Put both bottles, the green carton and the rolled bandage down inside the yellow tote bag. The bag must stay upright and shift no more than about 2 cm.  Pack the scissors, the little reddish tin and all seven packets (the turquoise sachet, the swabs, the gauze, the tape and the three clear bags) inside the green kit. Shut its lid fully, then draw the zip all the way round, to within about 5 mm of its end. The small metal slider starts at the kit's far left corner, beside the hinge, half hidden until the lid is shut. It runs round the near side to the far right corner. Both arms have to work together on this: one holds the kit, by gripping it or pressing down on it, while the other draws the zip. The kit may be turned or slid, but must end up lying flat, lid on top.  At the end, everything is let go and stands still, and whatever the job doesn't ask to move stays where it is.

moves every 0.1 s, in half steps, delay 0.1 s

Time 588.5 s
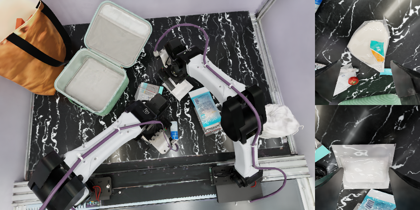C577 R519687324483598514573503568079 L488679269517597481430498429086

R505428494
R502434498
R505454494
R507476489
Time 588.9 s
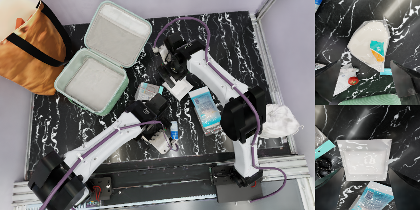C577 R519681324483598513572503569079 L488679269517597481430498429086

R507480491
R504480496
R502480498
R500480500
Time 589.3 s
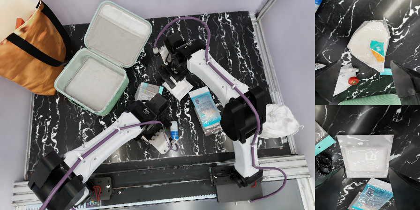C577 R519681323485598511573504569079 L488679269517597481430498429086

R500480502
R500480502
R500480504
R500482504
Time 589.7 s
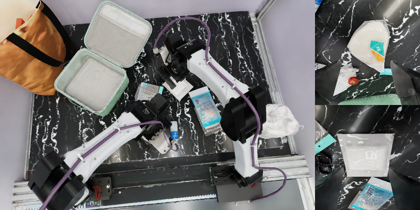C577 R520680322485598510573504569079 L488679269517597481430498429086

R500486504
R500496502
hold
R500504500
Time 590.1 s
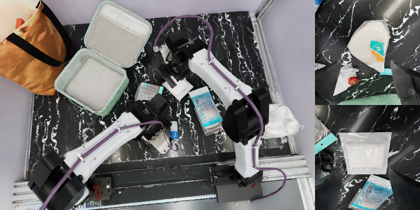C577 R519678323484598512573504569079 L488679269517597481430498429086

R500504500
R500504500
R500504500
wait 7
R501506494503498492493
R501508490508498485493
R501508486510498481495
R501510486508498485514
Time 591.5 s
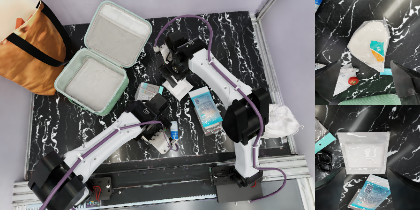C577 R520678323486598513573501569073 L488679269517597481430498429086

R499506488505500490514
R501498494505500494511
R500496498504502496500
R500496496
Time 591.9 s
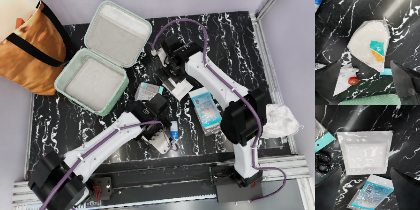C577 R520680322490598514572497570086 L488679269517597481430498429086

R500496496
R501498490507500491500
R499500486510498483500
R498502484512498481500
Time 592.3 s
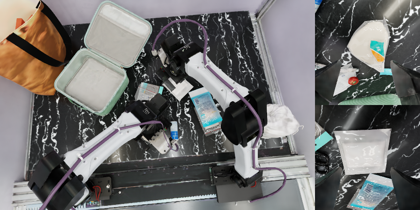C577 R521679321493598516572494569086 L488679269517597481430498429086

R497504492509498487500
R502504496505500492500
R506500505
R506498505
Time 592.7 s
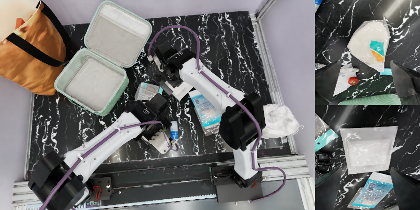C577 R519680319498598519570487570086 L488679269517597481430498429086

R506500505
R506498505
R504500502
R504500502
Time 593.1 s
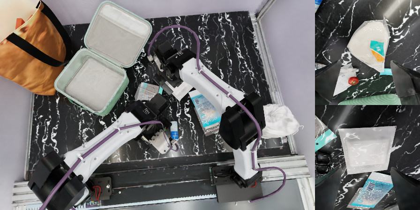C577 R519680319499598520570487570086 L488679269517597481430498429086

hold
R504506502
R504512502
R502514502
R502520500500502498500
R502522500
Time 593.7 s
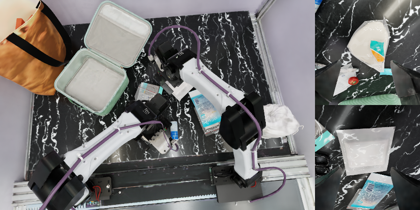C577 R520680320499598521570486570086 L488679269517597481430498429086

R502526498
R502528498
R500528498
R500528498
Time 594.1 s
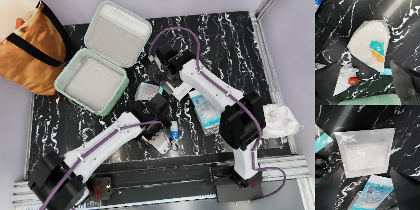C577 R520682320499598521571485569086 L488679269517597481430498429086

R500532498
R500534498
R502536496
R502538496
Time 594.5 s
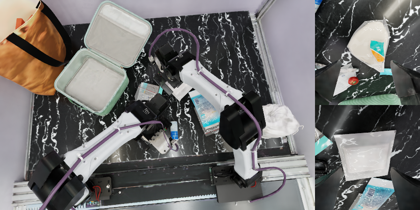C577 R520684320499597522571485569086 L488679269517597481430498429086

R503542494
R502540496
R502544496
R503546494
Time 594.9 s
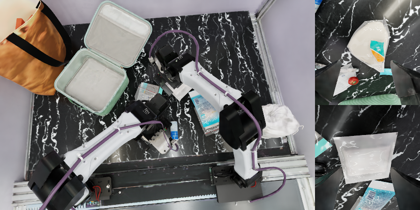C577 R520685320498597523571485569086 L488679269517597481430498429086

R503548494494500495500
R505552492494500495500
R505554492492500495500
R505556490492500495500
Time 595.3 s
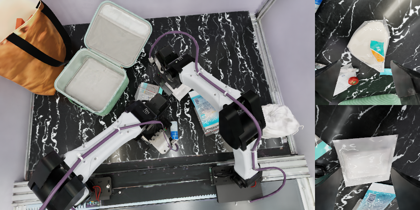C577 R519687321498597524571485568086 L488679269517597481430498429086

R505558492492500495500
R505562490492500495500
R500500500500500500500
hold
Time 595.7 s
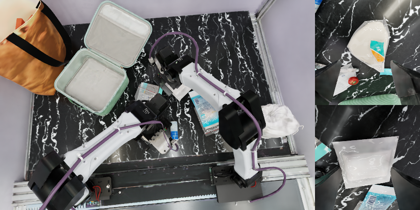C577 R519687321497597525571485568086 L488679269517597481430498429086

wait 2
R504506502
R507510507
R513510511
R519510516
R521510516
R517510516
R511510511
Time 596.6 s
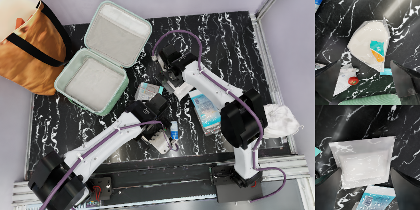C577 R522687323498597525573484566086 L488679269517597481430498429086

R507510511498494500500
R507510513498494500500
R507510515498494500500
R507510515498494500500
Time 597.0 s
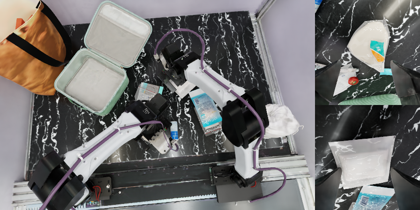C577 R524687324498597525573484566086 L488679269517597481430498429086

R501510512498494500500
R497510510498494500500
R493510507498494502500
R493510507498494502500
